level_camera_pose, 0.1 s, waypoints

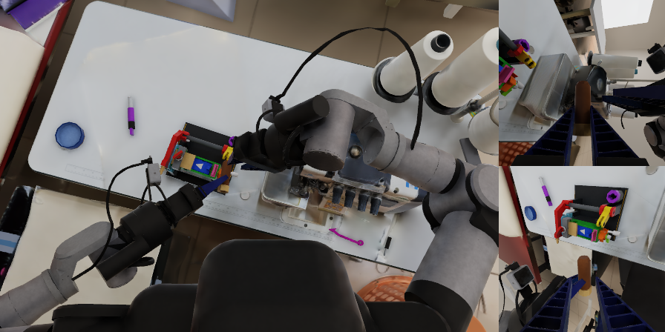R -26 899 170, -55 83 2, 82 54 -19, 33. L -59 933 142, 74 30 60, 31 -95 9, 22. Camera 1159, 0 98 18, 100 0 0
R494725292445583502582554481033 L485733286574530560531405509022

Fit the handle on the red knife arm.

R492727292 L485733286574530560531405508000
